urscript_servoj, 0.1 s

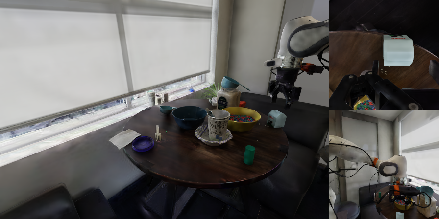R joints 4 -12 -27 -126 -6 116 -72, 446 -210 103, 0 0 -100, -79 61 1, 76. Camera 307 623 401, 68 -62 -39, -69 -72 -6
servoj([0.0684, -0.2040, -0.4787, -2.2020, -0.1046, 2.0176, -1.2588])
rq_move(34)

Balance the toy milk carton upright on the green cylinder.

servoj([0.0684, -0.1682, -0.4949, -2.2560, -0.0947, 2.1076, -1.2714])
rq_move(35)
